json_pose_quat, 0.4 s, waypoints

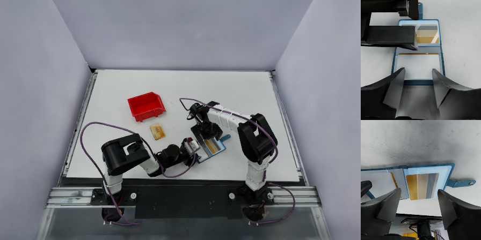R 258 -141 30, 5 -11 -99, 48 -87 12, 70. L 203 -72 23, 46 -84 -30, -88 -48 0, 50. Camera -164 9 946, 51 0 -86, 0 -100 0
{"right": {"position": [0.258, -0.141, 0.030], "rotation": [0.061, 0.967, 0.247, 0.010], "gripper": 0.070}, "left": {"position": [0.203, -0.072, 0.023], "rotation": [0.301, 0.695, -0.412, 0.507], "gripper": 0.050}}

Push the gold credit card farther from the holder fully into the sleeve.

{"right": {"position": [0.257, -0.144, 0.022], "rotation": [0.061, 0.967, 0.246, 0.008]}, "left": {"position": [0.200, -0.067, 0.011], "rotation": [0.292, 0.706, -0.418, 0.491]}}
